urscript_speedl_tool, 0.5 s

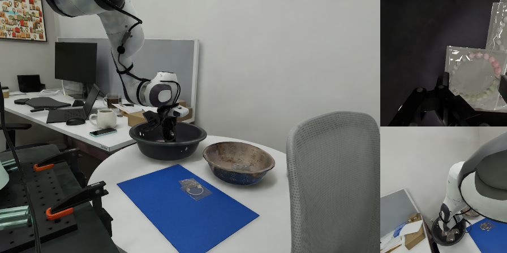R -74 413 966, 4 100 6, -35 -4 93, 65. Camera 447, 2 30 95, 100 -5 0

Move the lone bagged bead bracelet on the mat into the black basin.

speedl(in_tool([0.000, 0.001, -0.001, 0.00, 0.01, 0.00]), a=5)
rq_move(0)
